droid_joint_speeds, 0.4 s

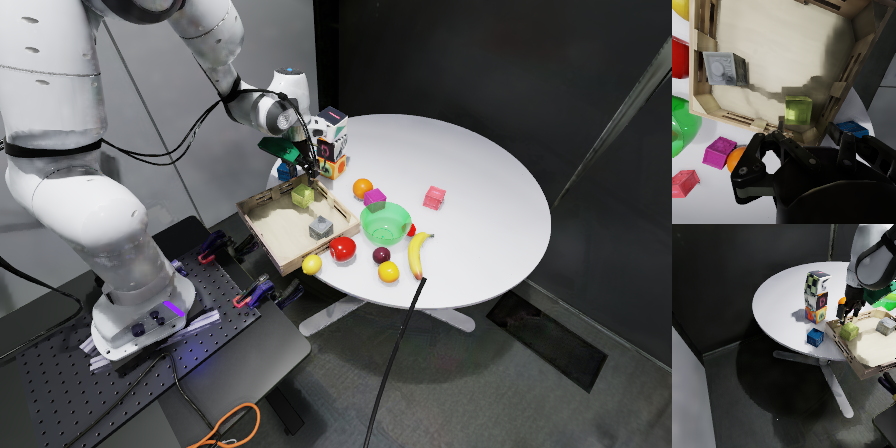R joints 14 23 -2 -132 1 154 2, 514 110 96, 0 0 -100, -17 99 0, 78. Camera 55 -542 758, 46 48 -75, 73 -69 0

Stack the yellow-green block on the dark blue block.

[-0.01, 0.07, 0.00, 0.00, 0.01, 0.08, 0.00, 0.11]
